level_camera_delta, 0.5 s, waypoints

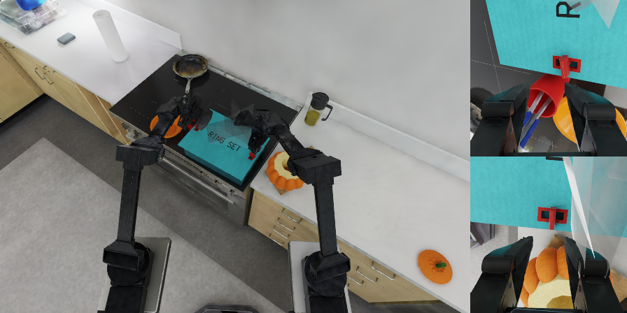R 97 913 582, -15 99 1, 47 6 88, 35. L -169 907 744, 19 92 35, -51 40 -76, 39. Camera 1082, 1 86 51, 100 -1 0

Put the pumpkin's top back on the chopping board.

R561495460498520523506 L494480481495484473505
